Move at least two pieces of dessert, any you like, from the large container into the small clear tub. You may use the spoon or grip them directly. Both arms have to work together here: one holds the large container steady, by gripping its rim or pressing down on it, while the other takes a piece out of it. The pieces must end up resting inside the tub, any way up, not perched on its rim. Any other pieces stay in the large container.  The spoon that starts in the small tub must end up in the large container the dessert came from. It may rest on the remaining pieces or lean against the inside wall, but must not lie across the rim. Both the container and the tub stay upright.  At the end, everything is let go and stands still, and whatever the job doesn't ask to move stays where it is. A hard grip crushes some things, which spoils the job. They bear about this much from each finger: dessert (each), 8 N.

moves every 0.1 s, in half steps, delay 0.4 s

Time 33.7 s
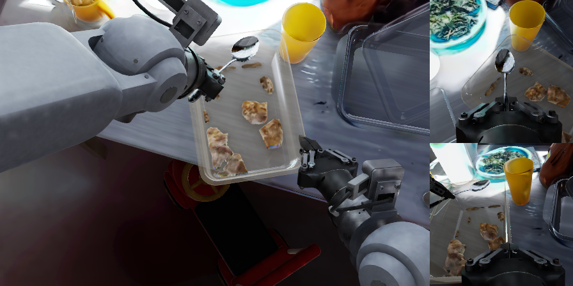C578 R536683295479570568598515515002e606616172 L502679319527591532575501434007e430549254

L512524498
L506520500
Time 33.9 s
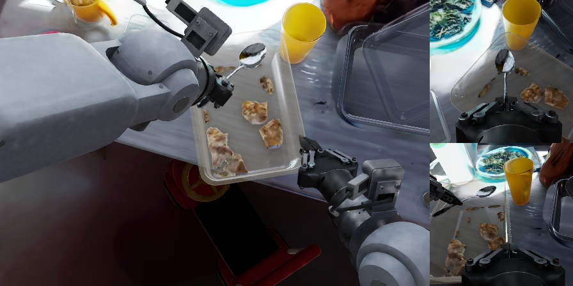C578 R536683295479570568598515515002e606616172 L504683318527591532574501433007e431552256

L504520499e489528510
L503516501e482528510
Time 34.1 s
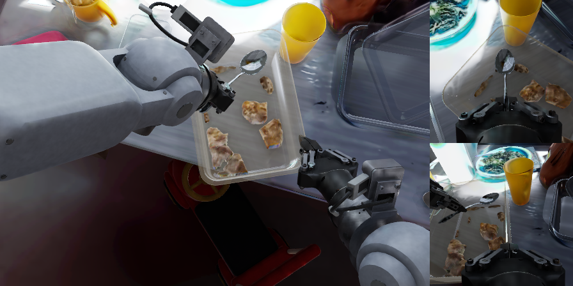C578 R536683295479570568598515515002e606616172 L505688318527591531574501433007e430557258

L504514501
L504512501
